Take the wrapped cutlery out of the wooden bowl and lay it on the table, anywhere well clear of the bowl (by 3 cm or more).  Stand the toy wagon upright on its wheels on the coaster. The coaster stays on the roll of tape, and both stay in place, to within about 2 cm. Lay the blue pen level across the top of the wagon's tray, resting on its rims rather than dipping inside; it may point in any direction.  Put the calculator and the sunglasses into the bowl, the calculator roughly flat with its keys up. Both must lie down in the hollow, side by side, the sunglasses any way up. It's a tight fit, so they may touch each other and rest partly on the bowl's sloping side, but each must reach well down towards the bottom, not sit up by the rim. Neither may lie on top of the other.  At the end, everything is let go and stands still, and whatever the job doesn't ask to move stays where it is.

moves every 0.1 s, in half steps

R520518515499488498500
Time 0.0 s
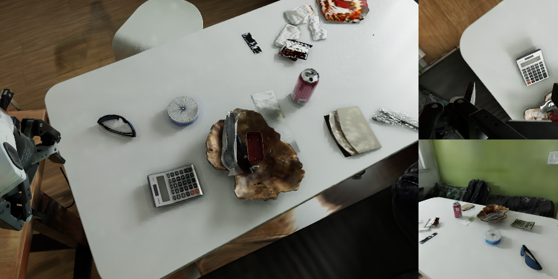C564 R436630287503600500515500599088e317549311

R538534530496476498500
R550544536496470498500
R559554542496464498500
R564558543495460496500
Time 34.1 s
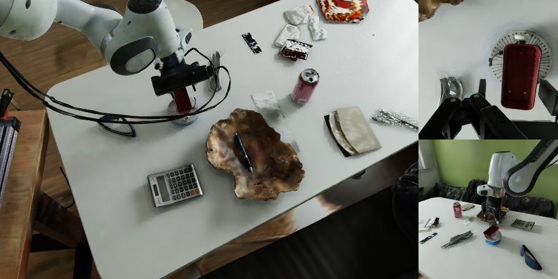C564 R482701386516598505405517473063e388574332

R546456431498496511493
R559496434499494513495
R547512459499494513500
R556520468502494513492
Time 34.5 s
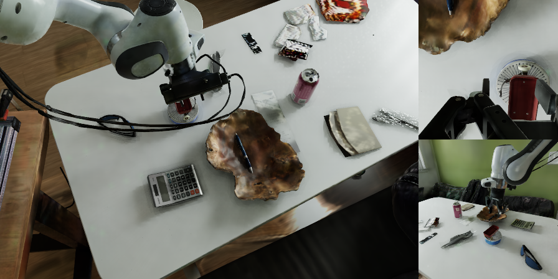C564 R489697374515599502405515472056e389573328

R562522471502494513492
R575522464502492513495
R565518471504494512500
R569520469504494512493
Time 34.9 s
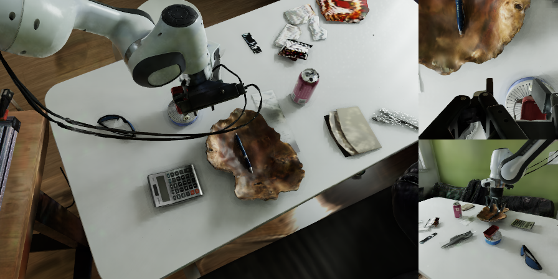C564 R497699368512599501405512471049e394578326

R572520466504494512493
R579520459502494513494
R567518470502494510500
R570520468504494512493
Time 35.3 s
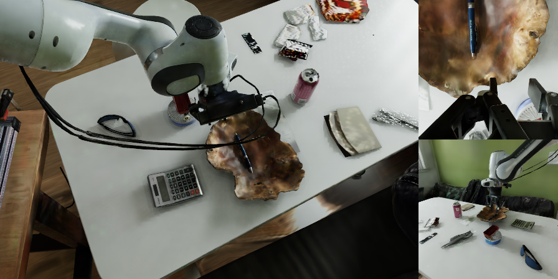C564 R506701361509600500405509471041e399585324

R571522465504492512493
R577520460504492512495
R567518467505494511500
R562518471507494510500
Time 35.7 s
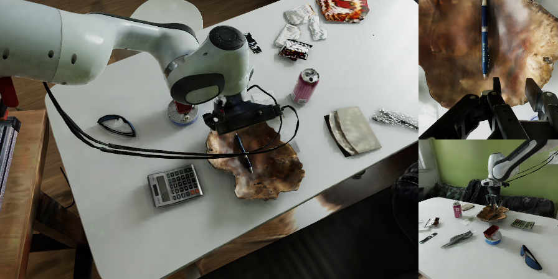C564 R515703354507600498405506469035e404593323

R555518478507494510500
R548516481506494508500
R535514490506496508500
R530512494506496508492
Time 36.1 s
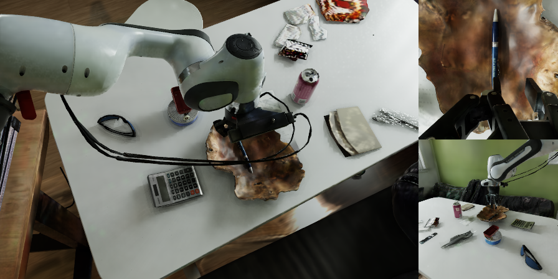C564 R522705350505600498405504469032e408601323

R525510494506494508492
R524508493507494507495
R521508492507494507500
R519510492507494507500
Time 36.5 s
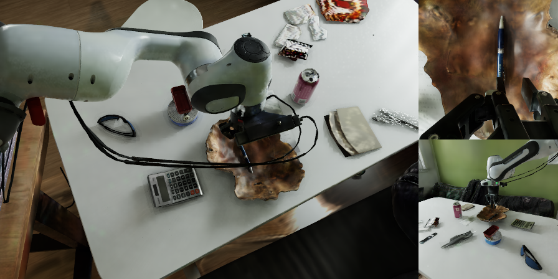C564 R524705349505600497405504469027e409606323

R519510492506496508500
R519510492506496508500
R514508495507496507500
R510508500506494505500
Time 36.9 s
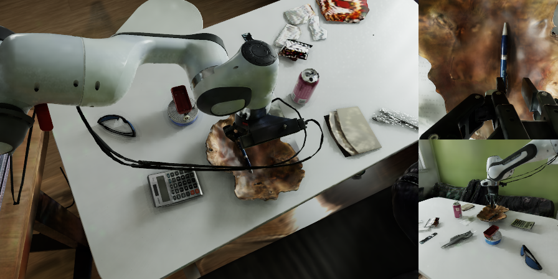C564 R527705347504600497405503469027e411610323

R504506502506494505500
R500504503507494507500
R498504504507496507500
R496504505507496507500
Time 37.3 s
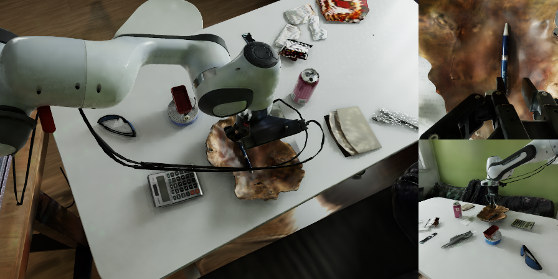C564 R527706347503600498405502468027e411612323

R501502504505496504500
hold
hold
hold
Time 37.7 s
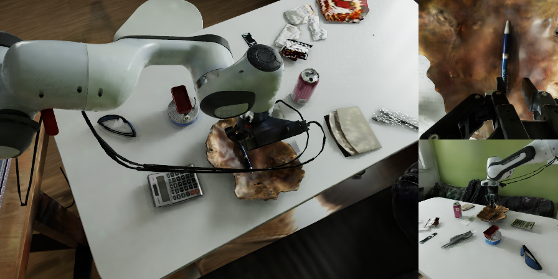C564 R527706347501600500406501467027e411614323

hold
hold
hold
hold
R498530501
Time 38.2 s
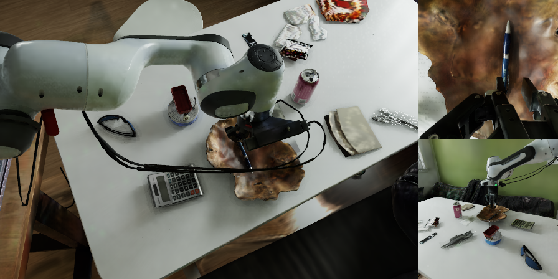C564 R527706347502600500406502466027e411615323

R500558500502502499500
R500558500
R507566500
R513562501500502493500
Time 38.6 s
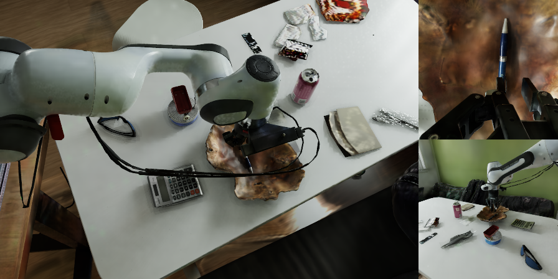C564 R525715347500600500406500467027e412618323

R516548501501502492500
R517542500500502493500
R516536498500502493500
R517532500500500493500
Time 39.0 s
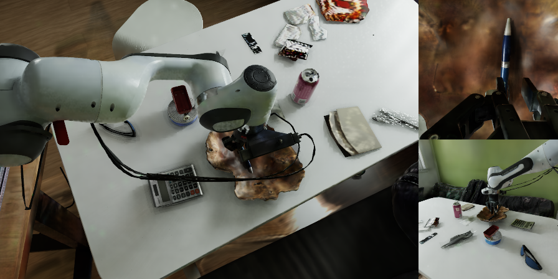C564 R525721347500600501406500467027e413622323

R517526500500500493500
R517522500498500494500
R516520498498500494500
R516520498498500494500
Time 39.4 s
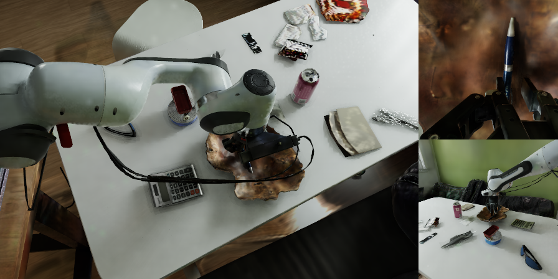C564 R526724348500600501406501467027e413625323

R515516497498500494500
R515516497498500494500
R515516497498500494500
R515514497498500494500
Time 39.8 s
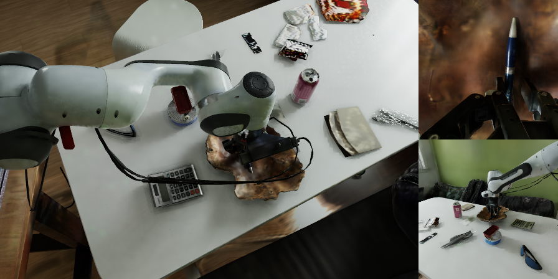C564 R526726348500600501406501467027e413627323

R514510495498500494500
R514506495498500494500
R512504496498500494500
R512502496498500494500
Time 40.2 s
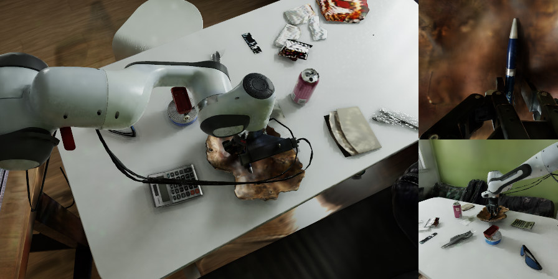C564 R526727348501600501405501467027e413628323

R512502496498500494500
R510504498
R506504498
R503502498
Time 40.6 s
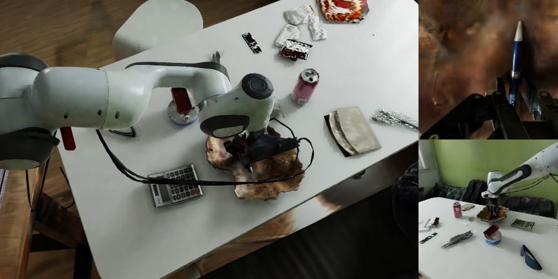C564 R528727348503600501406503467027e413628323

hold
hold
hold
hold
R499500498500500500474
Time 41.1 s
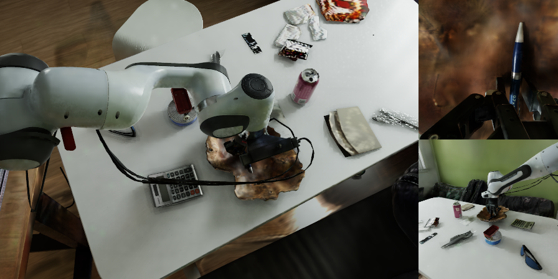C564 R528727347503600501406503467025e413628323

R500500500500500500474
R498500501500500500477
R498500501500500500487
R498500501500500500490
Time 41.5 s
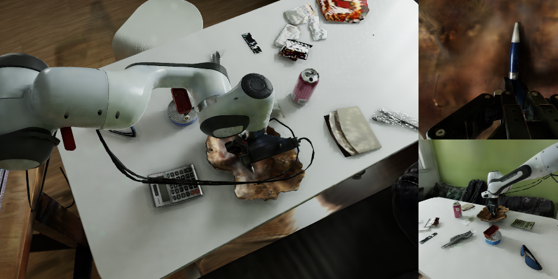C564 R528727347503600501406503467010e413628323

R498500501500500500490
R498500501500500500490
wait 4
R496460501501508502490
R493422500501516502490
R488386504501524502490
R479364505500528503490
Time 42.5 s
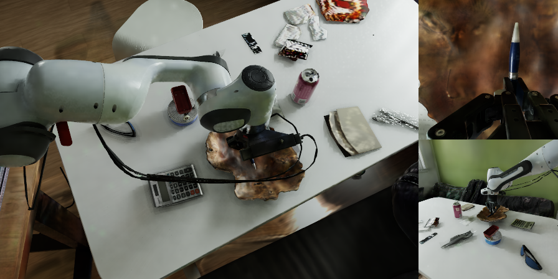C564 R530719348506600501404506473010e412622324

R459374512501536504490
R441394517500544507490
R422422528501550509490
R413442537501554509490
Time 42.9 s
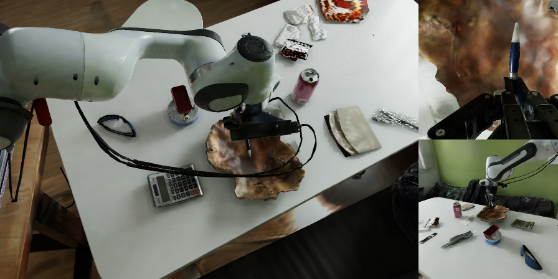C564 R525704353506600500400506493010e409607324

R408454543500556507490
R409458545501556504490
R407460548500556503490
R407462548501558502490
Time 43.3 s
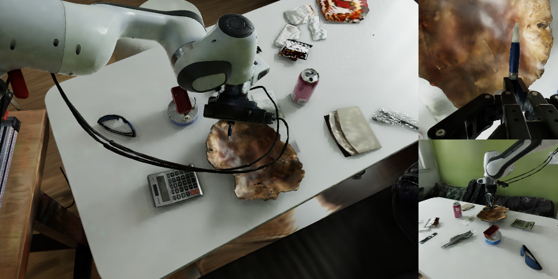C564 R515700361504600498402504520010e404595328

R429468531501542502490
R429472531501542502490
R428476534501546502490
R422480543503552500490
